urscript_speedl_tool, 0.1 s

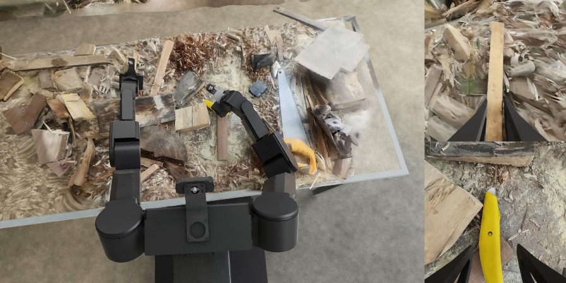R 13 1228 541, -31 91 28, 62 -3 78, 53. L -385 1247 701, -14 69 71, 98 21 -1, 19. Camera 1292, -1 96 29, 100 1 0

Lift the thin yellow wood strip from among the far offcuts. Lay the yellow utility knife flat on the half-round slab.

speedl(in_tool([-0.023, 0.018, 0.025, 0.01, -0.10, 0.06]), a=5) # right
rq_move(117) # right
speedl(in_tool([0.000, 0.000, 0.000, 0.00, 0.00, 0.00]), a=5) # left
rq_move(255) # left
